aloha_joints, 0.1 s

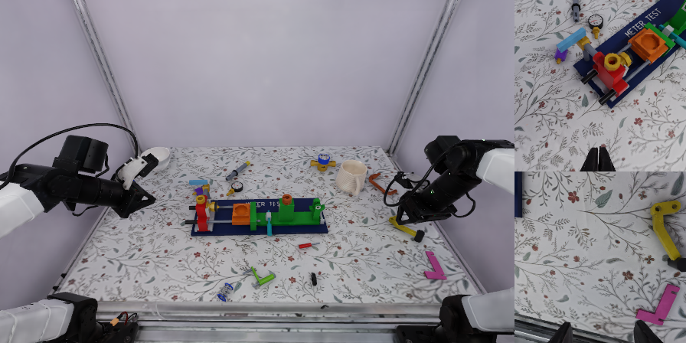R joints -1 75 61 -67 -10 -11, 241 -374 148, 17 16 -97, 20 -97 -12, 46. L joints -11 58 52 -46 19 22, 256 293 207, 52 -43 -74, -64 -76 -1, 0. Camera -173 6 660, 77 2 -64, 1 -100 -2
[-0.189, 1.008, 0.911, -0.807, 0.327, 0.383, 0.00, -0.022, 1.301, 1.062, -1.171, -0.167, -0.195, 0.52]

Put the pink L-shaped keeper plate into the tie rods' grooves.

[-0.189, 1.008, 0.911, -0.807, 0.327, 0.383, 0.00, -0.170, 1.314, 1.004, -1.190, -0.079, -0.230, 0.52]
